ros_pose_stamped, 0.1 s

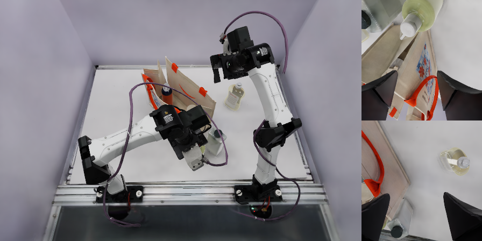R 406 -149 315, 56 17 -81, 27 -96 -1, 84. L 171 12 247, 14 -28 -95, -44 84 -32, 63. Camera -168 39 961, 50 0 -87, -1 -100 0
right_pose: {position: {x: 0.4063, y: -0.1486, z: 0.3146}, orientation: {x: -0.942, y: -0.131, z: -0.304, w: 0.046}}
right_gripper: {position: 0.0839}
left_pose: {position: {x: 0.1711, y: 0.0120, z: 0.2475}, orientation: {x: -0.233, y: 0.959, z: -0.157, w: 0.035}}
left_gripper: {position: 0.0629}

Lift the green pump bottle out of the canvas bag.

right_pose: {position: {x: 0.4359, y: -0.1948, z: 0.2757}, orientation: {x: -0.913, y: -0.291, z: -0.274, w: 0.082}}
right_gripper: {position: 0.0841}
left_pose: {position: {x: 0.1751, y: -0.0197, z: 0.2088}, orientation: {x: -0.075, y: 0.995, z: -0.060, w: 0.030}}
left_gripper: {position: 0.0632}
